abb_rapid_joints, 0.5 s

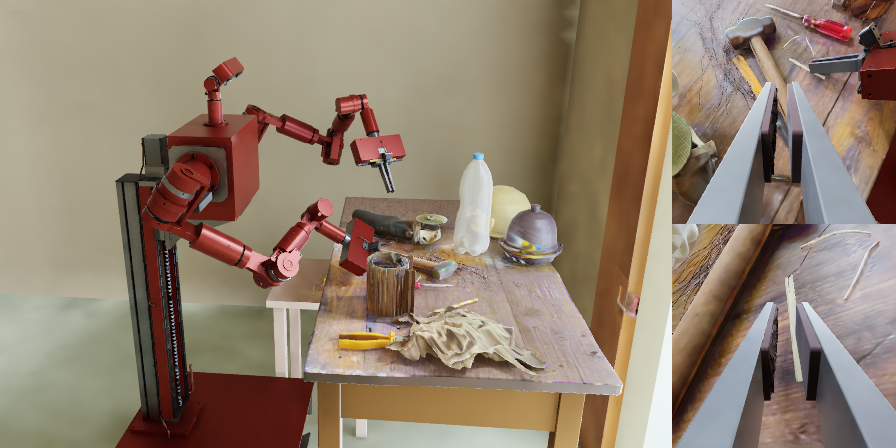R joints 144 -111 -146 -67 -5 73 82, 496 72 24, 79 24 -57, -6 -89 -46, 10. L joints -150 -60 137 -114 -67 86 -10, 480 224 225, 33 -51 -80, -84 -55 0, 5. Camera 529 -1772 832, -10 93 -34, 99 11 0
T_ROB_R: MoveAbsJ [143.7,-110.9,-145.9,-66.6,-4.6,72.5,81.5], vmax, fine, tool0;
T_ROB_R: g_MoveTo 10.2;
T_ROB_L: MoveAbsJ [-149.8,-59.8,137.0,-114.2,-66.8,86.3,-10.1], vmax, fine, tool0;
T_ROB_L: g_MoveTo 5.3;

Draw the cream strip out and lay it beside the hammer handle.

T_ROB_R: MoveAbsJ [144.2,-111.0,-145.4,-67.7,-4.3,74.0,80.9], vmax, fine, tool0;
T_ROB_R: g_MoveTo 35.3;
T_ROB_L: g_MoveTo 4.9;
